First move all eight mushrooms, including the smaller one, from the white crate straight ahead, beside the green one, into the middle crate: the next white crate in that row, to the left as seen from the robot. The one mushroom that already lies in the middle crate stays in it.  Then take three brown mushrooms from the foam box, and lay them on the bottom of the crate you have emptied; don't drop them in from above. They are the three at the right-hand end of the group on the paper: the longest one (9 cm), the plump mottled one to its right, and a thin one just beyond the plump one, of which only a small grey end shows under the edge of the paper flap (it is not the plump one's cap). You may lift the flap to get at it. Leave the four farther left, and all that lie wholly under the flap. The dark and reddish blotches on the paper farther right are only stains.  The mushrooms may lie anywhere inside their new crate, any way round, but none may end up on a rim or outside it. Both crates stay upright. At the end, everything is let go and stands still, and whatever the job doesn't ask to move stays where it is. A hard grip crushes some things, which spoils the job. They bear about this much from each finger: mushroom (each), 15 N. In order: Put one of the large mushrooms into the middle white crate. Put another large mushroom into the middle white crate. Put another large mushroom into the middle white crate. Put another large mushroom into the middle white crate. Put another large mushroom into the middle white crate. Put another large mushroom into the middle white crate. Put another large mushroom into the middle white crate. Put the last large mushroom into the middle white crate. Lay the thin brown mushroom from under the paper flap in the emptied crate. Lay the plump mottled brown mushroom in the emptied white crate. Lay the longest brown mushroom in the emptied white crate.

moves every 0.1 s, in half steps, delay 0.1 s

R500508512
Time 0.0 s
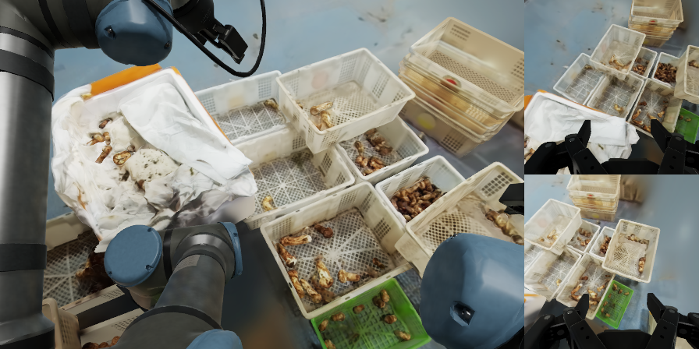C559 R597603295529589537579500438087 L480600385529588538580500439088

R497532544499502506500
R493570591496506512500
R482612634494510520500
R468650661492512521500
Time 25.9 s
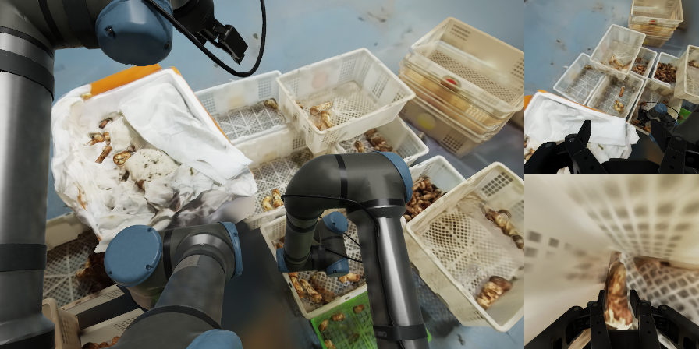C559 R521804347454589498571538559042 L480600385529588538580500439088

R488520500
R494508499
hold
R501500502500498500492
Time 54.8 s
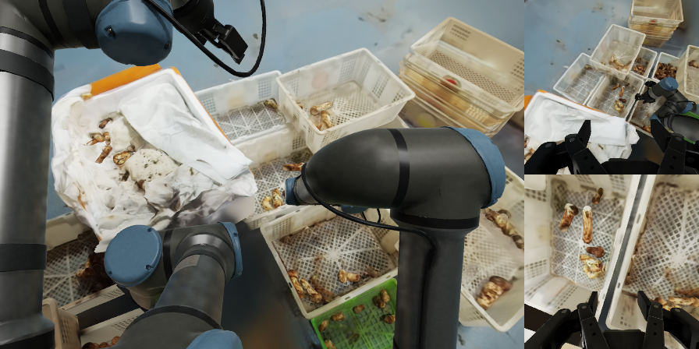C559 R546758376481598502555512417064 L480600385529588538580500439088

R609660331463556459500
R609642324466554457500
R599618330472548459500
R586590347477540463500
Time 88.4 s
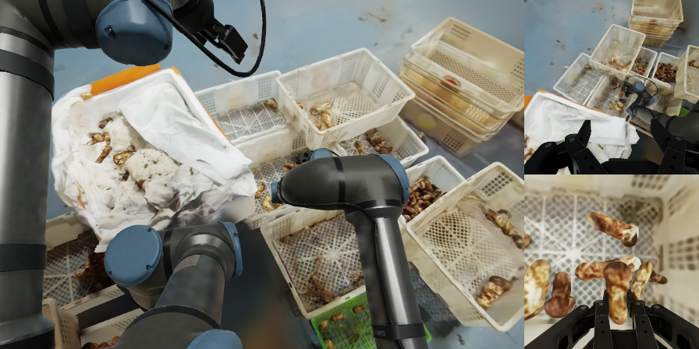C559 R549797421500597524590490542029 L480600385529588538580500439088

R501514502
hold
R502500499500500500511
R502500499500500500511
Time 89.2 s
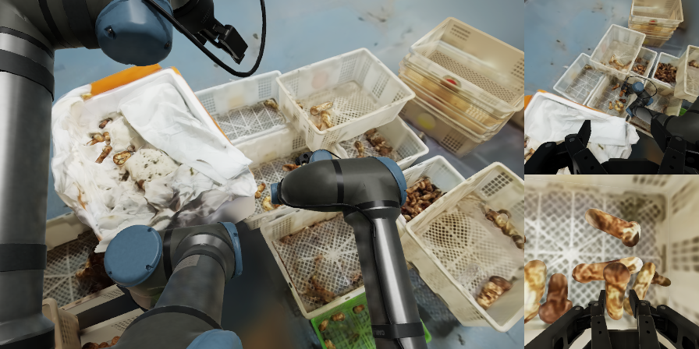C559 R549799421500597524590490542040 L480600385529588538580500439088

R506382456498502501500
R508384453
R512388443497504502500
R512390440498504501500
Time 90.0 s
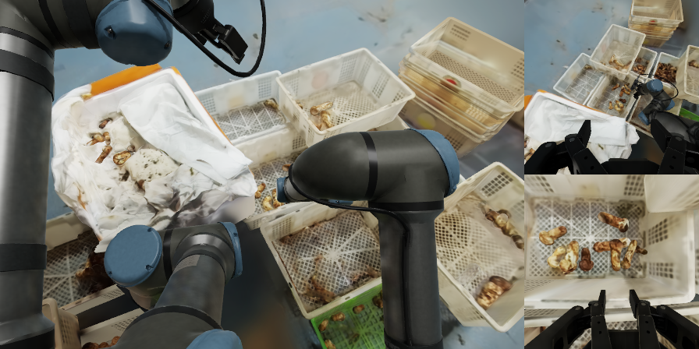C559 R553761400499598520592493538040 L480600385529588538580500439088

R517400428497506502500
R517402426497508502500
R517402426495508503500
R516402424495508503500
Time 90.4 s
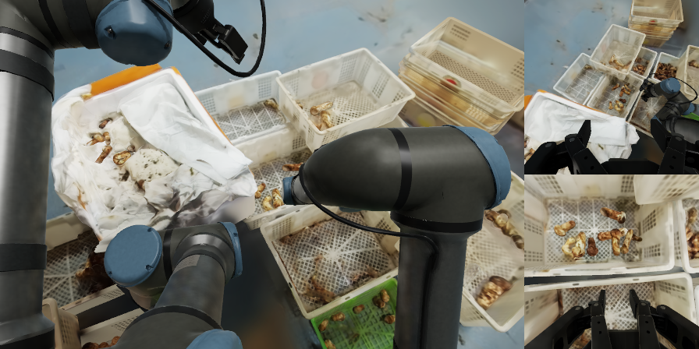C559 R556743386499598518594495535040 L480600385529588538580500439088

R518404423495506503500
R518404423494506501500
R512440450
R504474481
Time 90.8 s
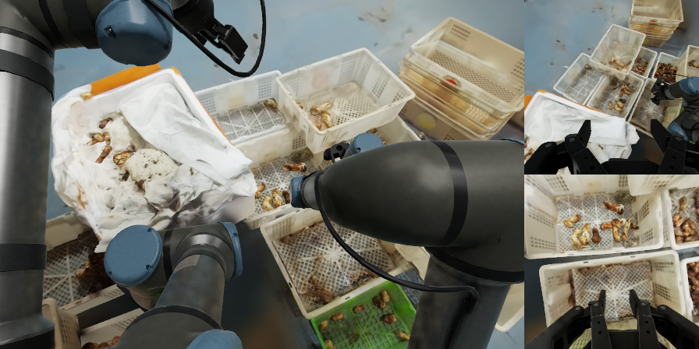C559 R559726372498599514595498531040 L480600385529588538580500439088

hold
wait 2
R516488492
R564458467499504498500
R627416423496508498500
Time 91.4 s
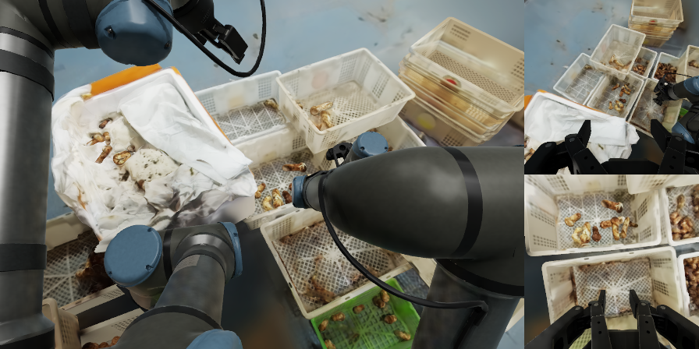C559 R561724370498599514595498530040 L480600385529588538580500439088

R678380373493514497500
R700358319491516496500
R629406370493510497500
R619404339494510499500
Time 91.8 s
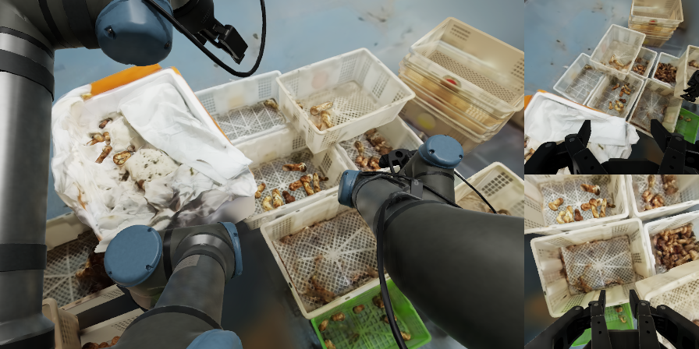C559 R592703346501600509597497523040 L480600385529588538580500439088

R614396293493512500500
R598406317493512500500
R566420318493510500500
R546424297492510503500
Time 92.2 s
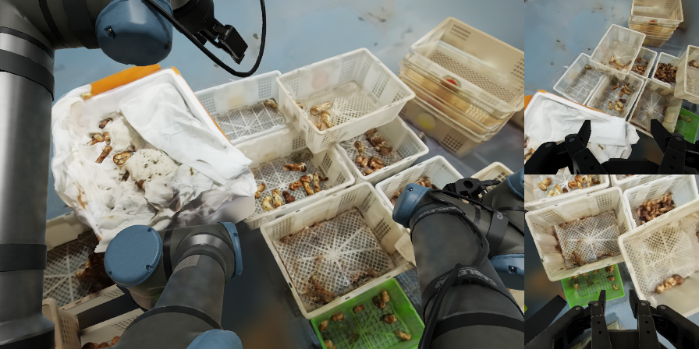C559 R610687314502600505599498516040 L480600385529588538580500439088

R541408248492514503500
R511436305495510503500
R498462379497506502500
R495484447
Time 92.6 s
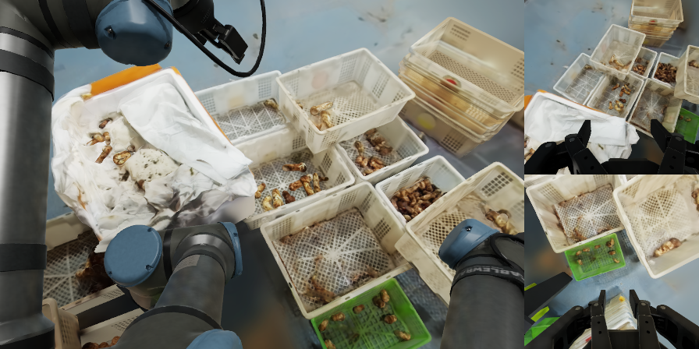C559 R616673277500600500600500509040 L480600385529588538580500439088

R497496488
hold
hold
hold
L500500500500500500460
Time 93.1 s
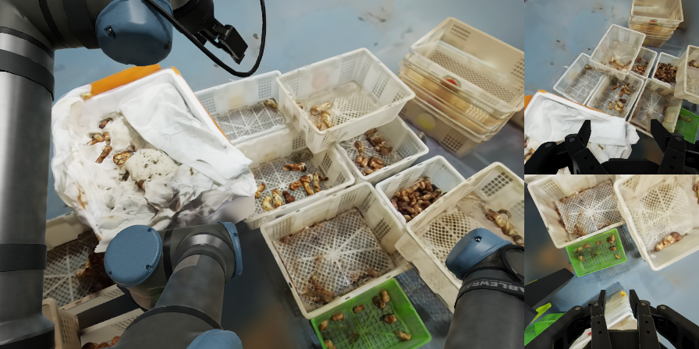C559 R615672273500600500600500509040 L480600385529588538580500439088

L500500500500498500460
L500500500500498500460
L500500500500500500469
L500500500500500500484
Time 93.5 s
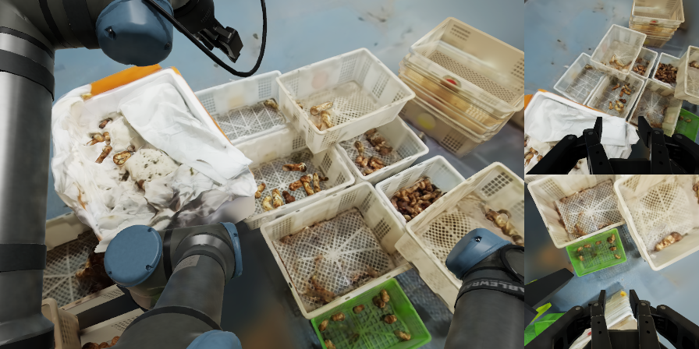C559 R615672272500600500600500509040 L480600385528588538580500440052

L500500500500500500493
hold
hold
hold
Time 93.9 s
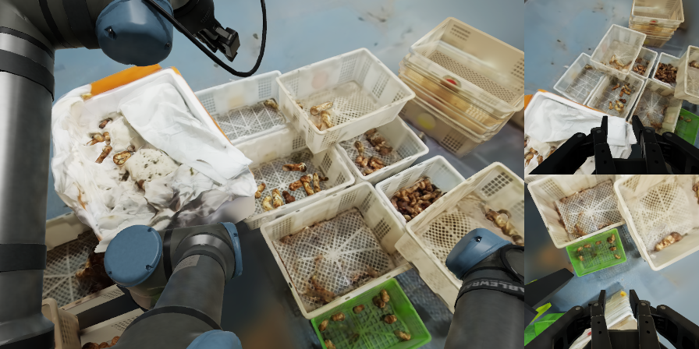C559 R615672273500600500600500509040 L480600386528588538580500440040

L494504506
L479514523499502503500
L455530545498504508500
L428546566497506511500
L400562578497508514500
L374576585496510517500
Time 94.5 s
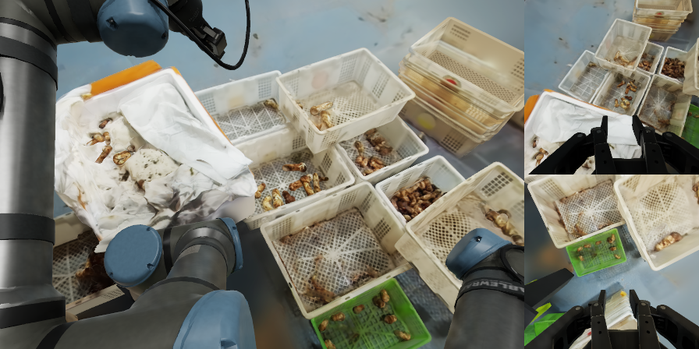C559 R615672273500600500600500509040 L468607396524590537578505437040

L352590585494512518500
L334602577493514519500
L318612564492514517500
L309618546489516516500
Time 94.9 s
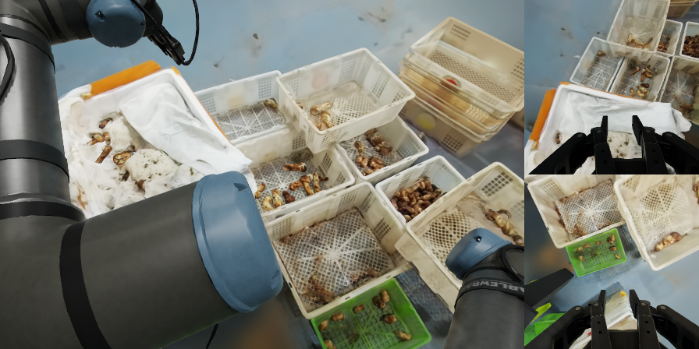C559 R615672273500600500600500509040 L443623409517593532572510431040

L305622527490516514500
L310622505487518510500
L317620487488518507500
L334614471490516506500
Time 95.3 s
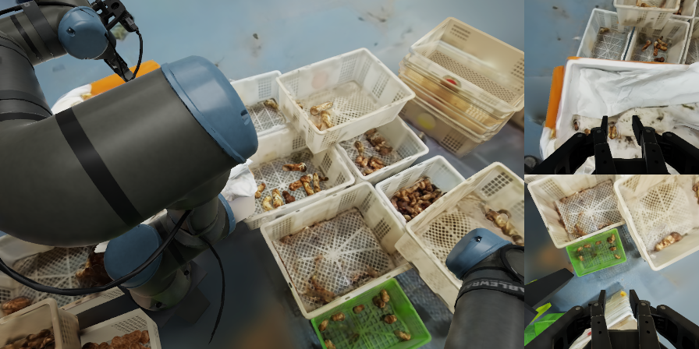C559 R615672273500600500600500509040 L404648413512597522562510422040

L354606462492514505500
L376592457492514503500
L401576458493512500500
L428558464496508500500
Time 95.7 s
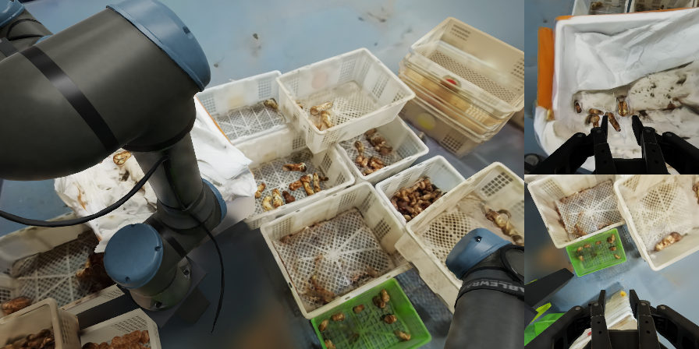C559 R615672273500600500600500509040 L379665406512598517554507416040

L457536477
L482516490
L496504498
hold
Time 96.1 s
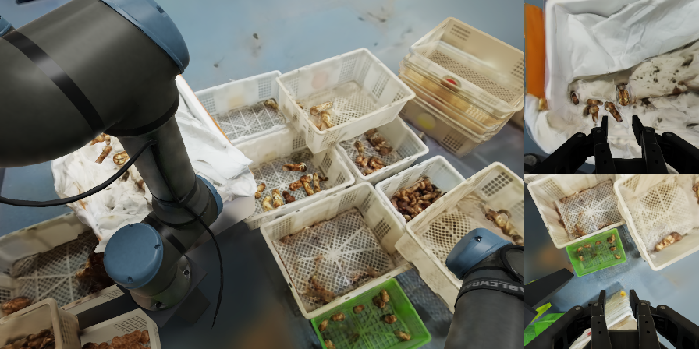C559 R615672273500600500600500509040 L374669403512598516553507416040

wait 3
L501518506499502498500
L509564518501504497500
L523620530502504496500
L542658533505504492500
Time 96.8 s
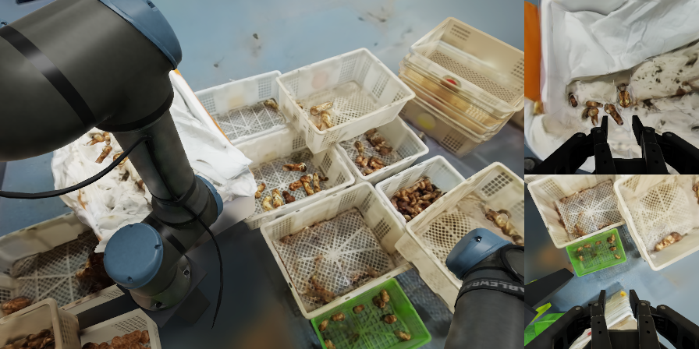C559 R615672273500600500600500509040 L376680406513598516552507415040

L556664526505504492500
L559642515505504492500
L546594506
L523542502
